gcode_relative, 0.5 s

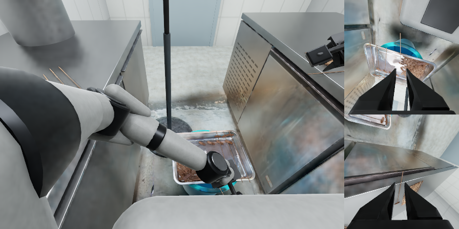R 518 -438 853, 49 -16 -86, 87 20 46, 21. L 304 -127 501, 19 -15 -97, -27 94 -19, 23. Base. Camera 68 59 1094, 70 -1 -71, -1 -100 0

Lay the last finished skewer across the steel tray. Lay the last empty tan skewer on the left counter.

T1 G91 G1 X11.7 Y-25.8 Z-4.7 A-0.1 B0.1 C-4.2 S21.4
T2 G91 G1 X0.6 Y-8.2 Z-29.2 A-0.2 B0.2 C-0.2 S24.0
